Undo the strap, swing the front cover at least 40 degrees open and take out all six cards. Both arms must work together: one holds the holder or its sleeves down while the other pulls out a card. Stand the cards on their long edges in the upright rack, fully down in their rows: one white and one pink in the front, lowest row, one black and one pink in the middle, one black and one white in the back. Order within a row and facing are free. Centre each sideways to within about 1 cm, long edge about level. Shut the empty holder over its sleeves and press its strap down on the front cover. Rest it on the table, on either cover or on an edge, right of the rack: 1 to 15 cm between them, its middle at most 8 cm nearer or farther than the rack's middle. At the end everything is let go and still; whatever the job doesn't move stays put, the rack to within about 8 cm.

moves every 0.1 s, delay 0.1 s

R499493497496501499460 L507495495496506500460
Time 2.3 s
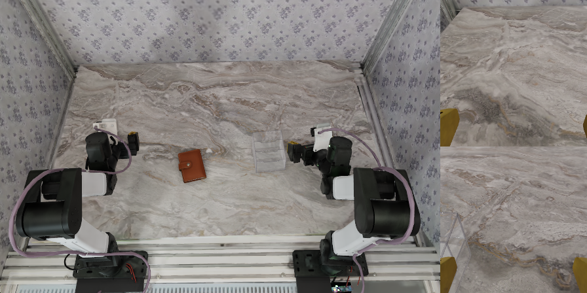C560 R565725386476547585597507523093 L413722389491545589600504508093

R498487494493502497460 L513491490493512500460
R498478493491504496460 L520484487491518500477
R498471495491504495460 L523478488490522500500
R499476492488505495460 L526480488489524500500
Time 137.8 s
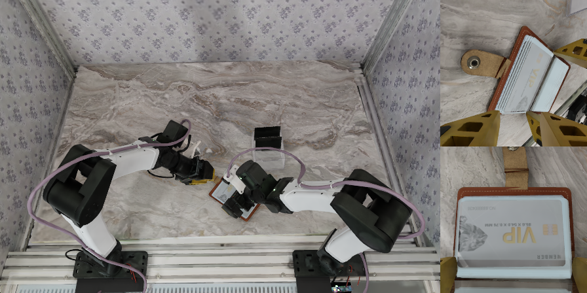C560 R508738345456583534560500580091 L490729351569572491571430493029

hold
hold
hold
hold
hold
hold
R502498498
R503495497
R502497497
R501499497
R500500498
R499501498
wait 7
R500501499500500500495
R500501500500501500495
R501501500500501500494
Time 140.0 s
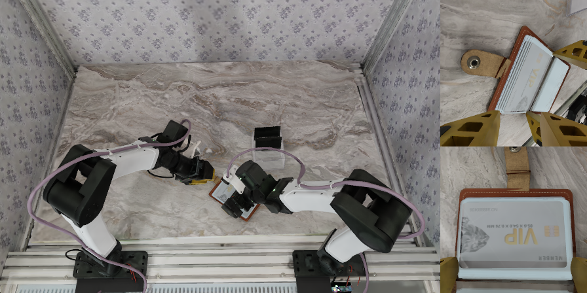C560 R508738345455583534560500580088 L490729351569572491571430493029

R501501500500501500494
R501500501500501500494
R501501501500501500494
R501501500500501500495
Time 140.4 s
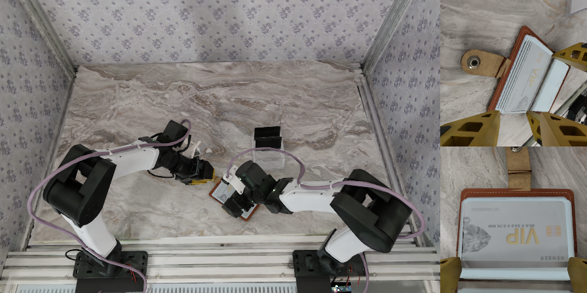C560 R508738345455583534560500580084 L490729351569572491571430493029

R501501501500501500507
hold
hold
hold
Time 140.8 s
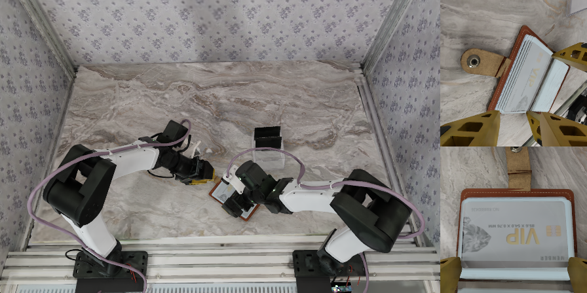C560 R508738345455583534560500580084 L490729351569572491571430493029

hold
R493500506 L494501504
R485500511 L489502509
R478499516 L484503512
R475499517 L482503514500500500500
R474499516 L482503513
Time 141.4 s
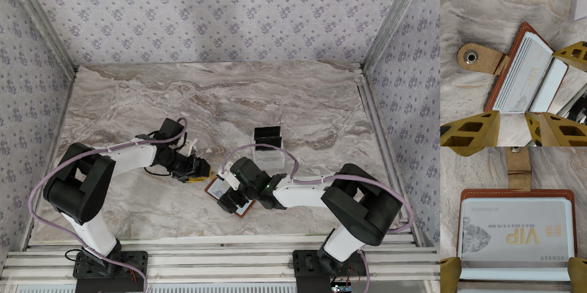C560 R503738349455582535561500579084 L487729354569572492571430495029

R474499516 L482502512
R474498516 L482503512
R475498515 L482503511
R477498514 L483503510
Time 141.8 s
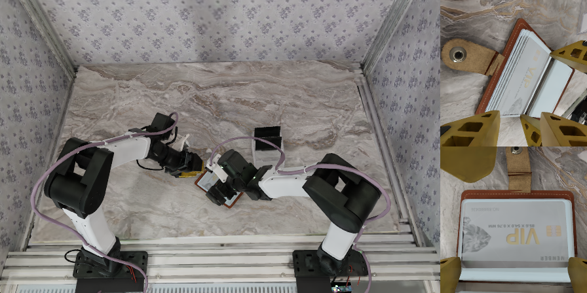C560 R495738355455582535561500579084 L481730359569572493572430496029

R479498512499500499500 L484503508
R484498509 L487502505
R492497503 L488502505
R498496498500500500500 L489502504
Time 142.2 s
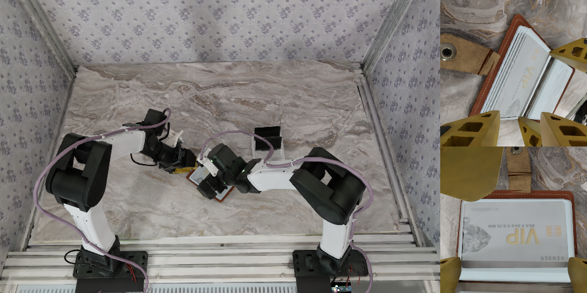C560 R489738359455582536562500579084 L476731362569572493572430495029

R501495496 L490502504
R502495496501500501500 L491502503
R504494494502499503500 L494501501
R506493492503499504500 L497501500
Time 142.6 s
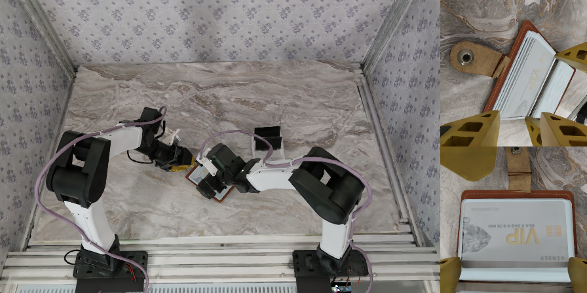C560 R488738360454581536562500578084 L473731364569572492571430494029

R508492491503499504500 L498501499
R507492492502499503500 L499501498
R503492494502499503500
R501492496
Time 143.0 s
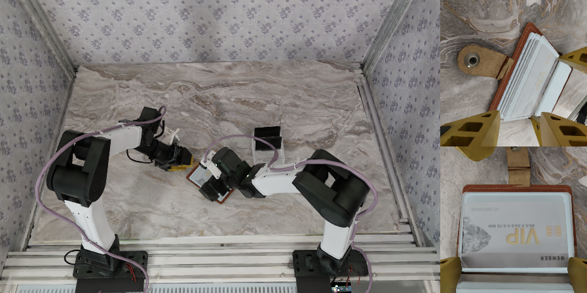C560 R490738358452579538562500578084 L473732364569572492571430494029

R501492497
R501492497
R501492497
R500492497
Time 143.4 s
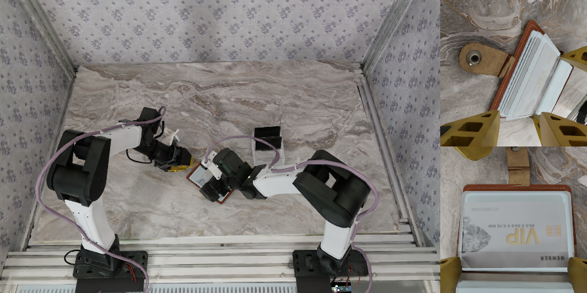C560 R491738358451578539562500578084 L473732363569571491571430494029

R499493498
R498496498
R499499499
hold
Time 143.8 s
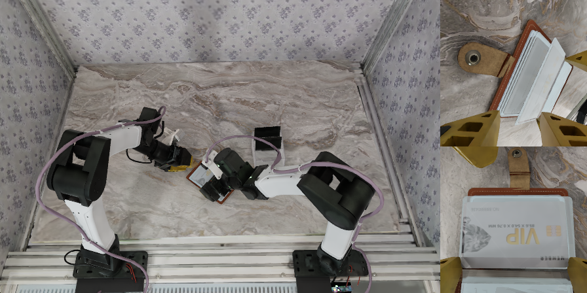C560 R491736358450577539562500579084 L473732363570571491571430494029

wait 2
L504502498
L508504496
L511506493
L513508492
L517509488
L519507488
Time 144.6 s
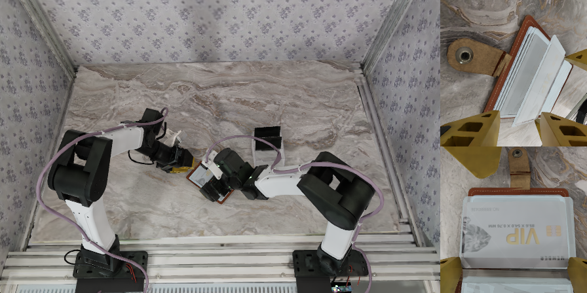C560 R491736357450577539562500579084 L475733362569571490571430494029

L520505490
L520502492503497500500
L513505496504497500500
L509507497504498500500
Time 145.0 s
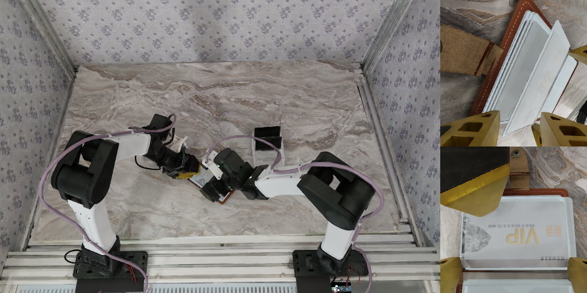C560 R491737357451578539562500579084 L479735359569572488572430496029

L506509497503499499500
R499499501 L504514497503499500500
R498499501 L504513497503499500500
L503513496
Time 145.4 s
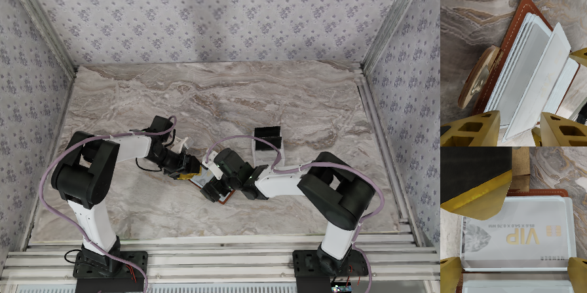C560 R491737357451578539562500579084 L480736359570571490571429496029

R502499498 L503513496503500502500
R505499496 L503513496502500502500
R508499493 L503513496502500503500
R512500491 L502513496502499503500
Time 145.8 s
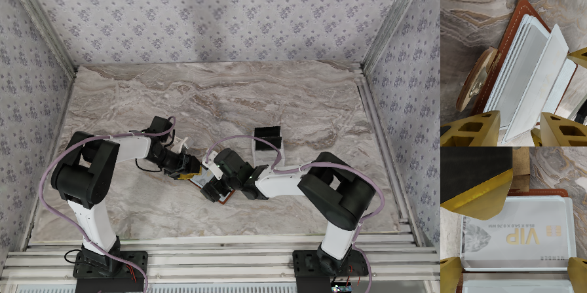C560 R491736357451578539562500579084 L480736359571570490569428495029

R518501486 L501514495501499503500
R522503483 L498513495500499504500
R524503481 L497513495500499505500
R523500482 L497513495500499505500
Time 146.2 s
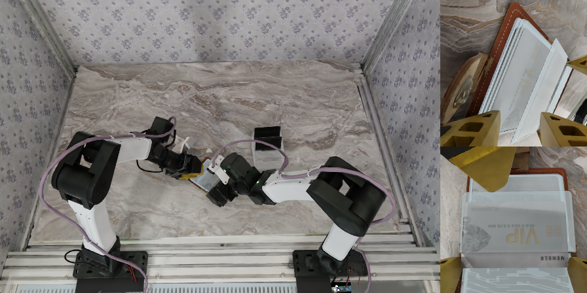C560 R497737353452579538562500579084 L481736359573568491568427494028

R521500483 L497514495500499505500
R518499486 L497513495500499505500
R514499489 L497513494500499506500
R508499493 L496513494500500506500
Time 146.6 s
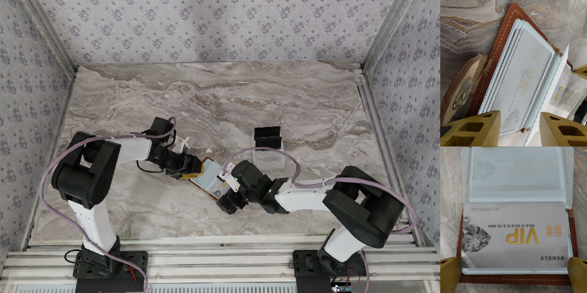C560 R504737347452579538562499579084 L481736359573568492567426494028

R506499495 L496513494500500506500
R506499495 L496513494499500506500
R507499494 L496513494499500506500
R507499494 L496513494500500506500
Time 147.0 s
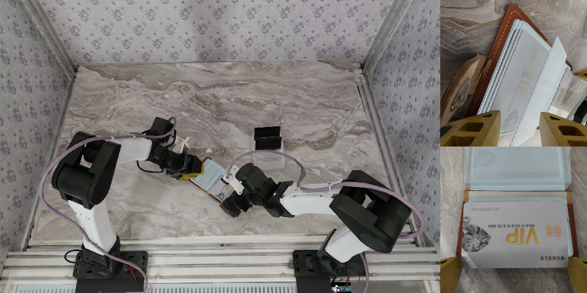C560 R507737346452579538562499579084 L482736359573568492567426494028

R507499494 L496513494499500506500
R508500494 L496513494499500506500
R505500495 L496513494500500506500
R503500497 L496513494499500506500
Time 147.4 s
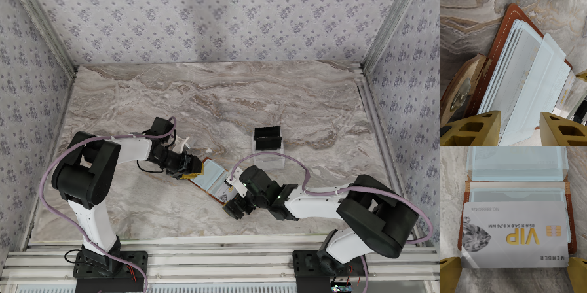C560 R509737344452579539562499579084 L482736359573568492567426494028

R502500498 L496513494499500506500
R501500498 L496513494499500506500
R501501498 L495513494499500506500
R502501498 L495513494499500506500
L496513494499500506500
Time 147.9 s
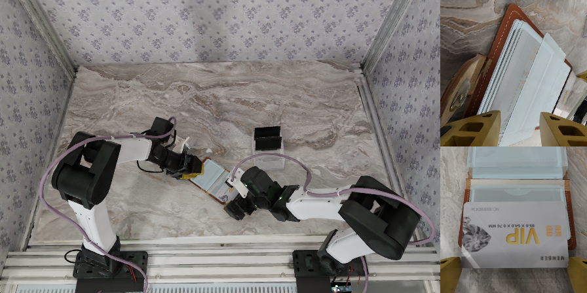C560 R509737343452578539562499579084 L482736359573568492567426494028

R499498500 L496513494499500506500
R498497501 L496513494499500506500
R498499501 L495513494499500506500
L495513494499500506500
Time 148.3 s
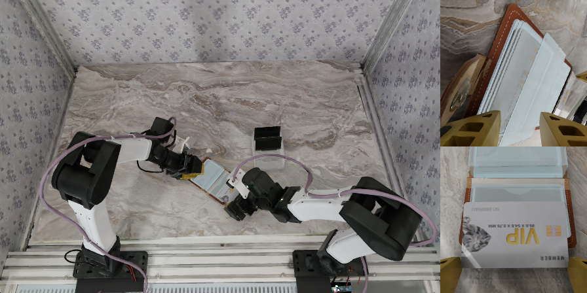C560 R509737343450577539562500579084 L482736359573568492567426494028

L496513494499500506500
L496513494499500506500
R501502500 L496513494499500506500
R501504500 L496513494499500506500
R501506500 L496513494499500506500
R500508500 L496513494499500506500
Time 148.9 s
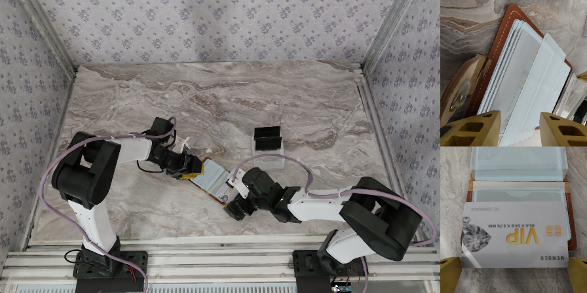C560 R509737343450577540562500579084 L482736359573568492567426494028

R500511501 L495513494499500506500
R500510500 L495513494499500506500
R501508500 L495513494499500506500
R500505500 L495513494499500506500
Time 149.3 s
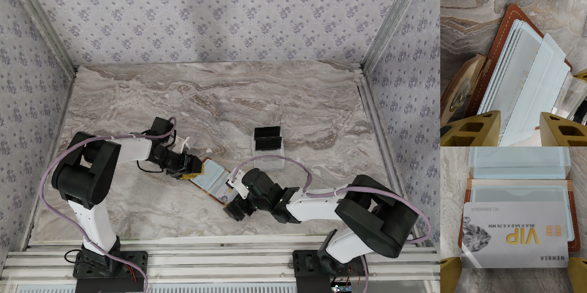C560 R509738344449577539562500579084 L482736359573568492567426494028

R501505500 L496513494499500506500
R501506499 L496513494499500506500
R501506499 L495513494499500506500
R501505499 L495513494499500506500
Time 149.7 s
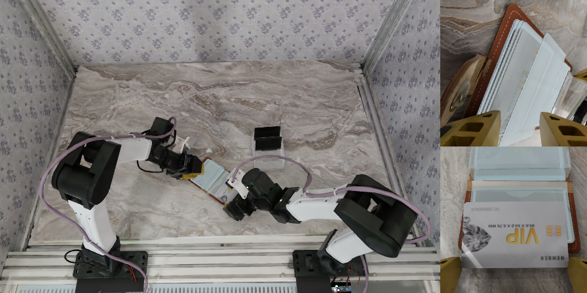C560 R508738344449577540562500579084 L482736359573568492567426494028

R501503499 L496513494499500506500
R501502500 L496513494499500506500
L496513494499500506500
L496513494499500506500
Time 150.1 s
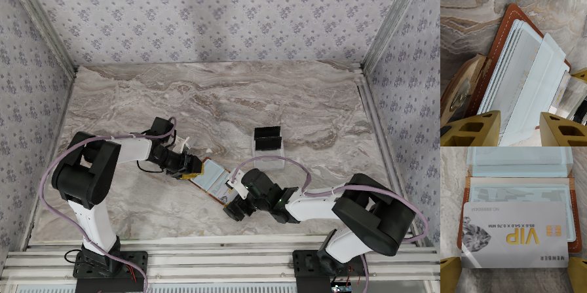C560 R509739344450577539562500579084 L482736359573568492567426494028

L495513494499500506500
L495513494499500506500
L496513494499500506500
R501501499500500499514 L496513494499500506500
R501501499500500499508 L495513494499500506500
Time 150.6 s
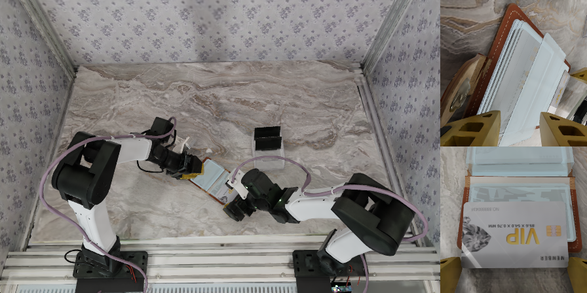C560 R509739344450577539561500579085 L482736359573568492567426494028

R501500500500500499505 L495513494499500506500
L495513494499500506500
L495513494499500506500
L495513494499500506500
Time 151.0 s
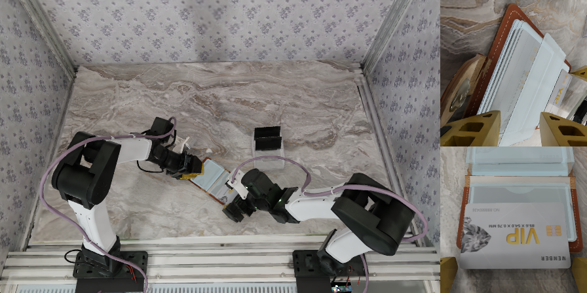C560 R509739344450577539561500579092 L482736359573568492567426494028

L495513494499500506500
L495513494499500506500
R499501501 L495513494499500506500
R497501503 L496513494499500506500
R496501503 L496513494499500506500
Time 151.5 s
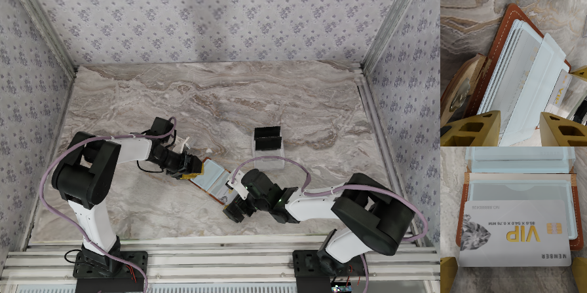C560 R509739343450578539561500579092 L482736359573568492567426494028

R496500503 L495513494499500506500
R497500503 L495513494499500506500
R498500503 L495513494499500506500
R497499503 L496513494499500506500
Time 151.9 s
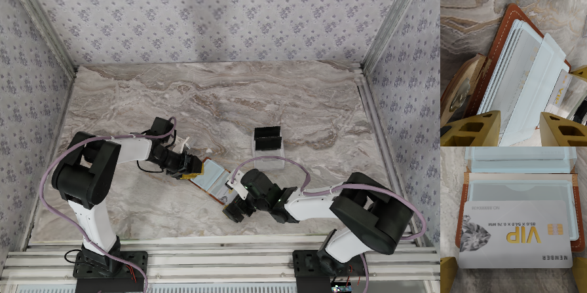C560 R509740343450578539561500579092 L482736359573568492567426494028

R497500502 L495513494499500506500
R498500502 L495513494499500506500
L495513494499500506500
L495513494499500506500
L495513494499500506500
